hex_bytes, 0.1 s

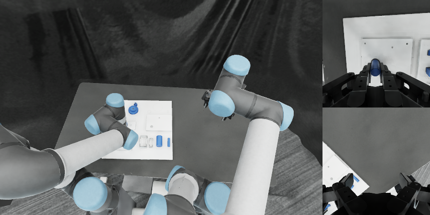R 235 722 438, -1 100 1, 73 1 -69, 85. L -216 973 420, -5 97 -22, 1 22 98, 15. Camera 1032, 0 84 54, 100 0 0

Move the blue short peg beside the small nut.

8008008008008008000008037E48057727ED7FEFFF
